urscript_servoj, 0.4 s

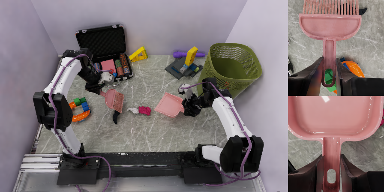R joints 0 69 52 -57 -32 -52, 222 -237 136, 24 54 -81, 85 -52 -9, 26. L joints -7 103 96 -83 29 88, 321 213 180, -6 -49 -87, -100 10 1, 21. Camera -180 9 947, 52 -3 -85, -2 -100 3
servoj([-0.0003, 1.2016, 0.9135, -0.9957, -0.5615, -0.9051]) # right
rq_move(179) # right
servoj([-0.1189, 1.7969, 1.6813, -1.4550, 0.5115, 1.5407]) # left
rq_move(194) # left

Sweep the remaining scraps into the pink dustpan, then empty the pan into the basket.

servoj([0.0574, 1.1779, 0.7548, -0.8861, -0.5364, -1.0473]) # right
rq_move(255) # right
rq_move(255) # left
